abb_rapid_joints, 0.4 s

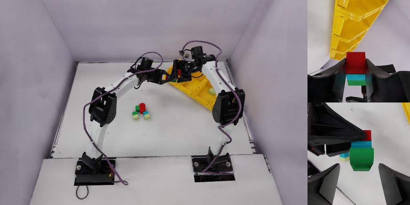R joints 10 114 106 -51 -35 9, 432 -124 190, 32 63 -70, 30 -77 -56, 67. L joints -32 128 109 -22 22 -102, 466 -88 163, 40 -67 -62, 71 -20 68, 31. Camera -171 6 947, 51 -1 -86, -2 -100 0
T_ROB_R: MoveAbsJ [9.9,113.9,105.6,-50.6,-34.6,8.8], vmax, fine, tool0;
T_ROB_R: g_MoveTo 67.3;
T_ROB_L: MoveAbsJ [-31.8,128.0,108.6,-22.0,21.8,-102.4], vmax, fine, tool0;
T_ROB_L: g_MoveTo 31.0;

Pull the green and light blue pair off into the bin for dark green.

T_ROB_R: MoveAbsJ [9.9,114.5,105.8,-48.6,-33.9,9.3], vmax, fine, tool0;
T_ROB_R: g_MoveTo 67.7;
T_ROB_L: g_MoveTo 0.0;
